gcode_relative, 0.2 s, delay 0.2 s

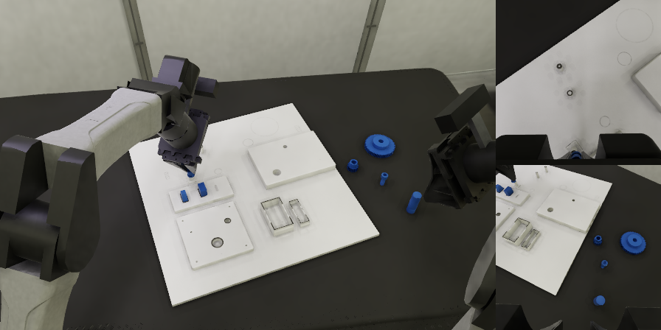R 283 -374 125, 57 41 -71, 57 -82 -1, 31. L 474 16 43, 43 -22 -87, -44 -90 1, 10. Camera -121 -5 711, 66 -10 -75, -16 -99 -1

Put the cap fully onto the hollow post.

T1 G91 G1 X0.0 Y0.0 Z0.0 A0.0 B0.0 C0.0 S31.1
T2 G91 G1 X0.0 Y0.0 Z0.0 A0.0 B0.0 C0.0 S0.0
